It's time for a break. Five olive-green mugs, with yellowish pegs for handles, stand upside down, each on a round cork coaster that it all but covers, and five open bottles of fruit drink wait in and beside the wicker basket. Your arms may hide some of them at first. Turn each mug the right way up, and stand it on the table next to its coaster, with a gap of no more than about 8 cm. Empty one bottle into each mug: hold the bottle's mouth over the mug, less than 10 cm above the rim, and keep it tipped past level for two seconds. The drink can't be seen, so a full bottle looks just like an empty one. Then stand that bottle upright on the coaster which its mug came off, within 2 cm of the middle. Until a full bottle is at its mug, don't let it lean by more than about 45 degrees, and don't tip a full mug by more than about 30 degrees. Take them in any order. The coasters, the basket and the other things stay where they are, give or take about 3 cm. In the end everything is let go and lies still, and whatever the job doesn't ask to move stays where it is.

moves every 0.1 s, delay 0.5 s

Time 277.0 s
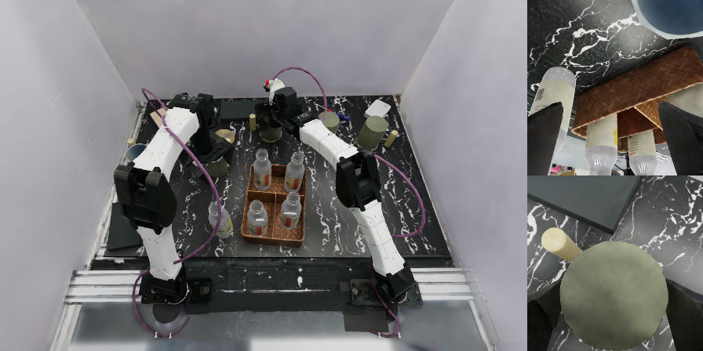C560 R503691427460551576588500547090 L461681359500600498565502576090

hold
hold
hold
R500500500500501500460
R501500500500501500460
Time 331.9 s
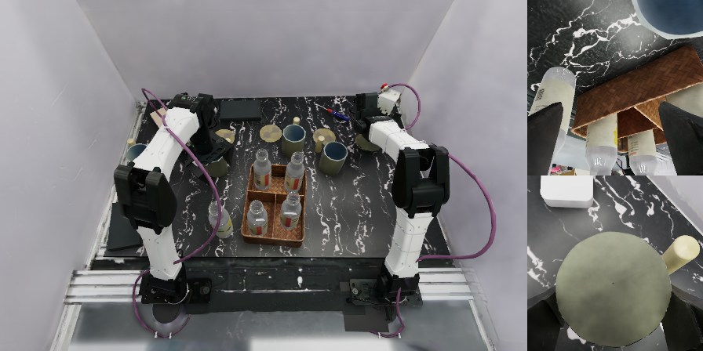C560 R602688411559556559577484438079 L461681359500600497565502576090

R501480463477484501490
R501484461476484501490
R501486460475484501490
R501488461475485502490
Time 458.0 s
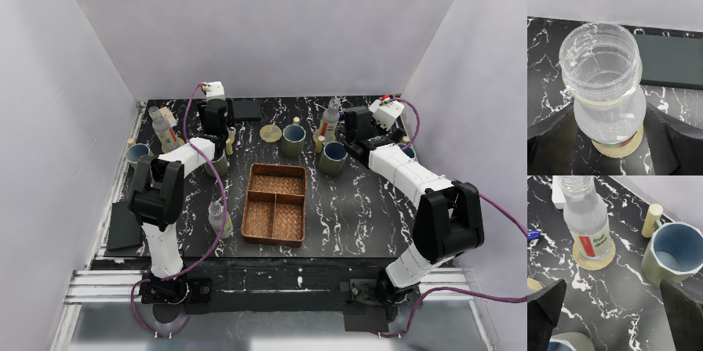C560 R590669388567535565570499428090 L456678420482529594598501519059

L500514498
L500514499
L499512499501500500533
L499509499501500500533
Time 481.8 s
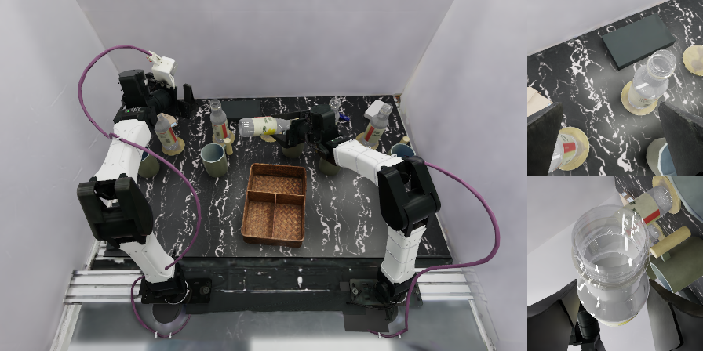C560 R506672399437541566504587451060 L435652411536537585592498461090

R496492525522492473490
R495493524519494475490
R496495520518495475490
R496494519518496476490
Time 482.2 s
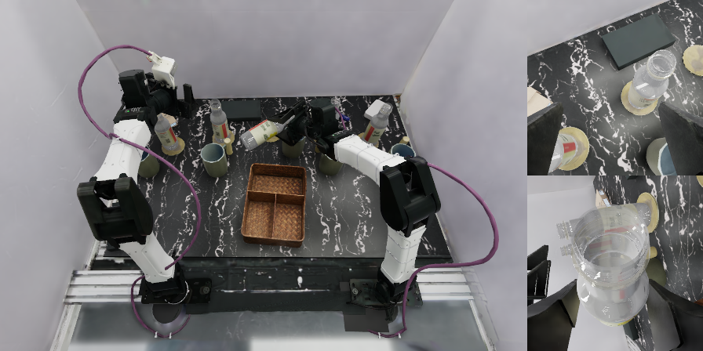C560 R507670399437539567543589488060 L435652411536537585592498461090

R498493519518496477490
R499493521518497477490
R500493522519496477490
R500493522519496478490
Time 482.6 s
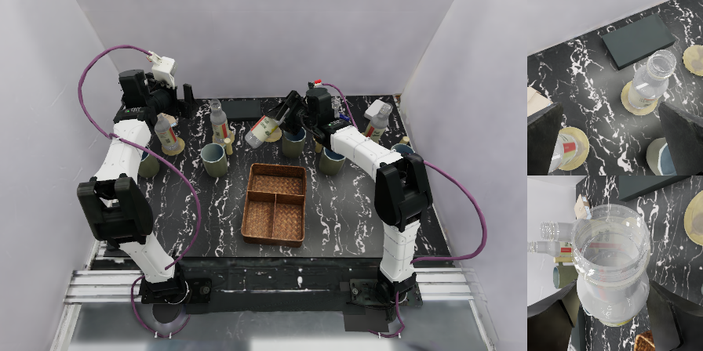C560 R505667407441540570563577509060 L435652411536537585592498461090

R500494521519496478490
R500494522520496478490
R500495522520496478490
R500494523521495479490
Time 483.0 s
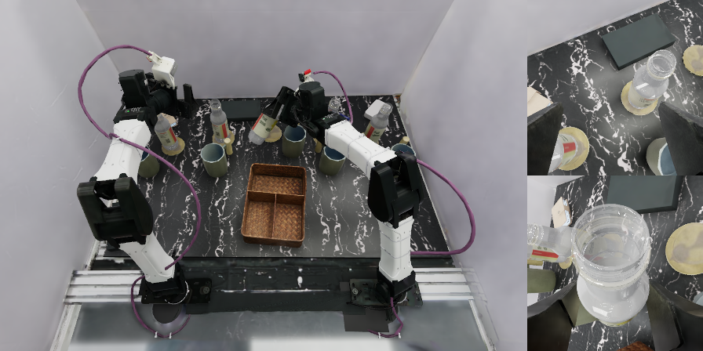C560 R505666412446539575577560523060 L435652411536537585592498461090

R500495524522495479490
R500494525523495480490
R499495523521496484490
R498495519518497488490
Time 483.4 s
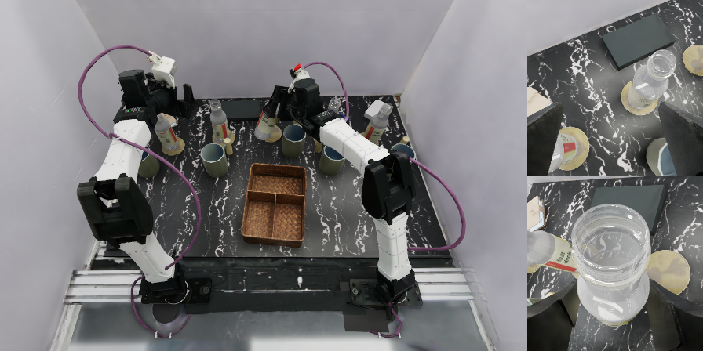C560 R505668417451538578585538535060 L435652411536537585592498461090

R497494515516497492490
R497493512513498494490
R496497509510499497490
R497504506506500498490
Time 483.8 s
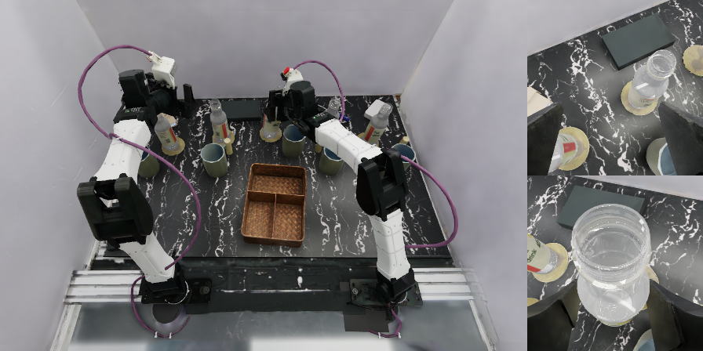C560 R507673422454537581589515544060 L435652411536537585592498461090

R497511504504500499490
R497514502
R497513502
R497508502
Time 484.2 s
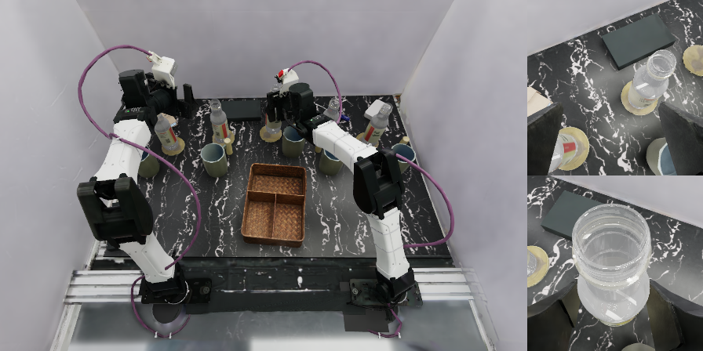C560 R507671425454530584588503547060 L435652411536537585592498461090

R496503502
R496501502
R496500502
R497501502
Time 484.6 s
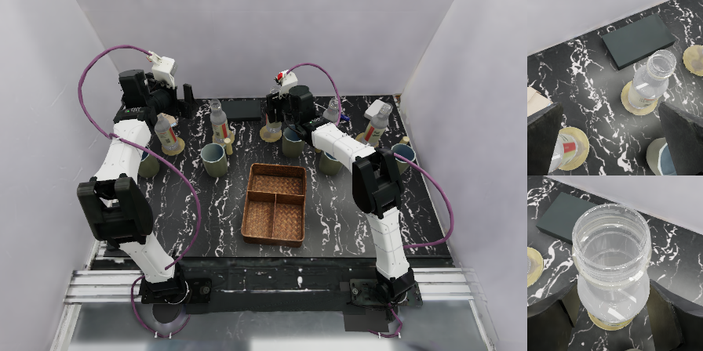C560 R507675425454530584588501547060 L435652411536537585592498461090

R497502502
R497502501
R498502501
hold
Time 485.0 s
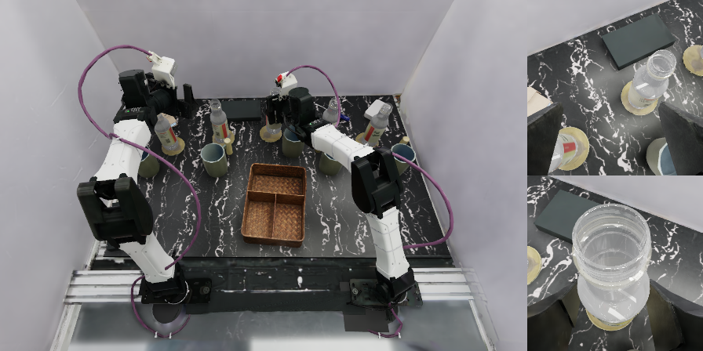C560 R506675425454529584588501548060 L435652411536537585592498461090

hold
hold
hold
hold
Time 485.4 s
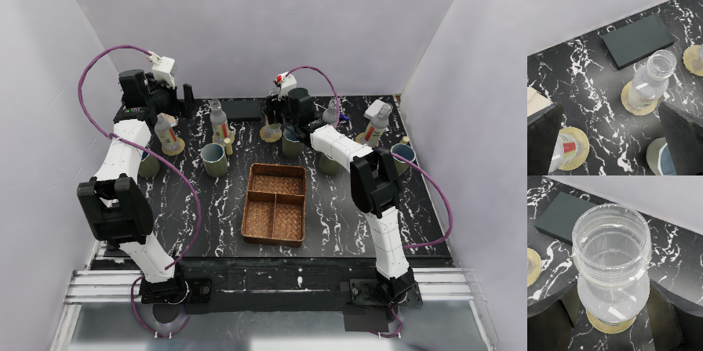C560 R506676425454528584588501547060 L435652411536537585592498461090

R501505500
R501510500
R501513500
R501513500
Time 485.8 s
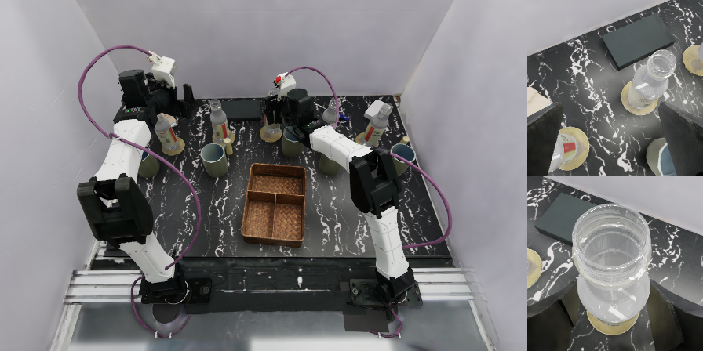C560 R505675426454528585588501547060 L435652411536537585592498461090

R501509501
R500507501
R500505501
R500507501
R500507501
R500505501500500500531
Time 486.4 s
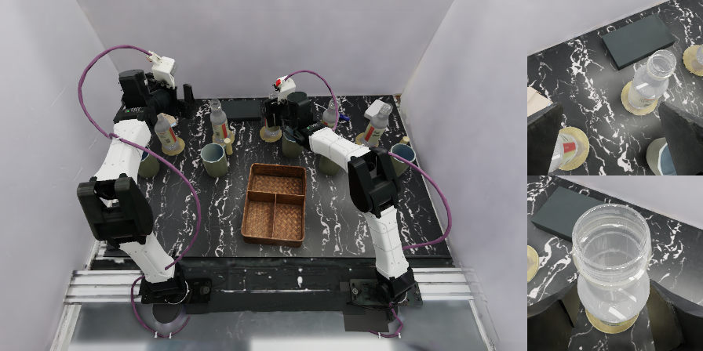C560 R506680425454529584588501547060 L435652411536537585592498461090

R500503500500500500531
R501500500500500500530
R501502499
R502504499
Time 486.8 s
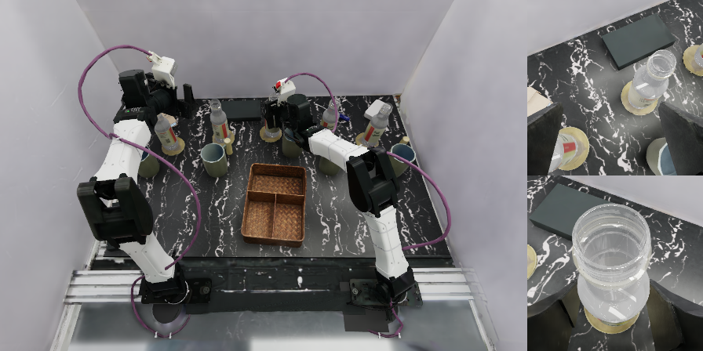C560 R506681425454528584588501547060 L435652411536537585592498461090

R502505498
R501504498
R501505498
R501504499
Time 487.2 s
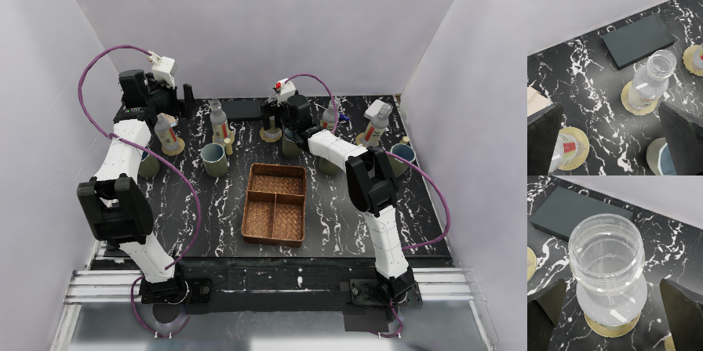C560 R505681426454526585588501547090 L435652411536537585592498461090

R501504499
R501503499
R501502499
hold
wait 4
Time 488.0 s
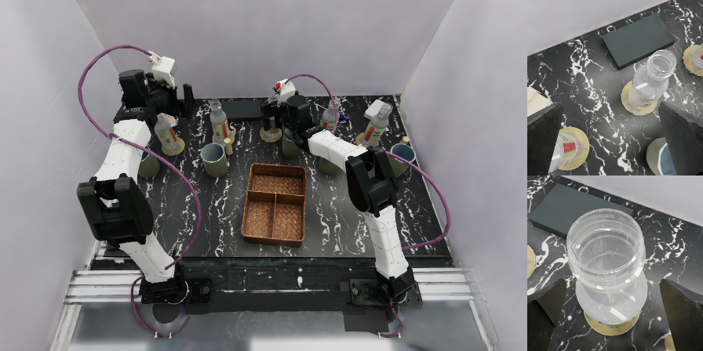C560 R506682425454528584588501547090 L435652411536537585592498461090

R503491493
R507483486
R512472477
R514451474503500502500
R513432473506500504500
R513428473507500504500
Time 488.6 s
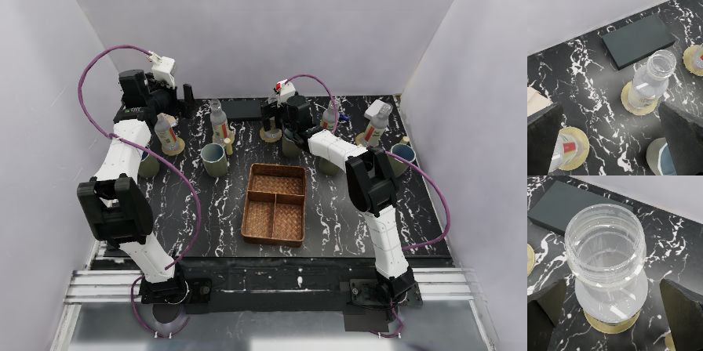C560 R506683425454529584588501547090 L435652411536537585592498461090

R511435473503499502500
R510446472498499500500
R506457474495499498500
R504464476494498497500
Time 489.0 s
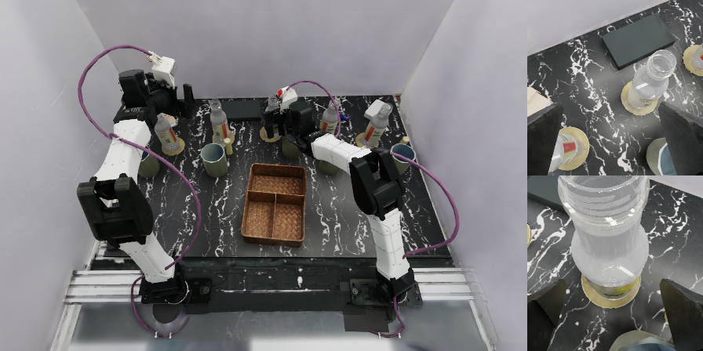C560 R510682418455534583588500547090 L435652411536537585592498461090

R501470483496499499500
R498470490
R497470494503499502500
R496467497504499503500
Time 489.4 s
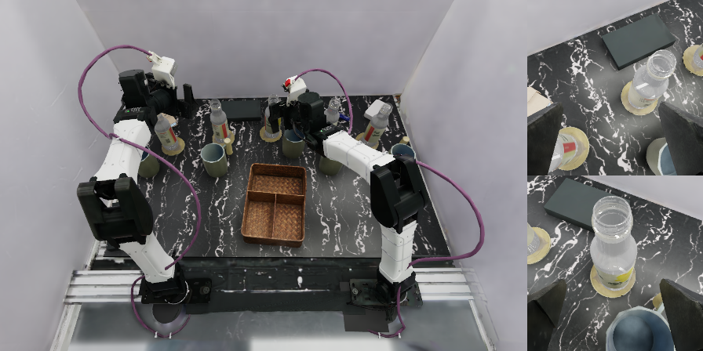C560 R513668411455533583588500547090 L435652411536537585592498461090

R496465499506499504500
R496464499506499504500
R496465500506499504500
R496471500505499504500
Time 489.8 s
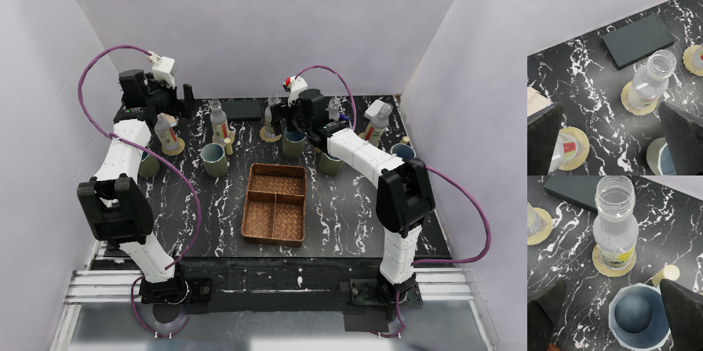C560 R514669407457542580588500548090 L435652411536537585592498461090

R497484500503499502500
hold
R500511501
R500512501
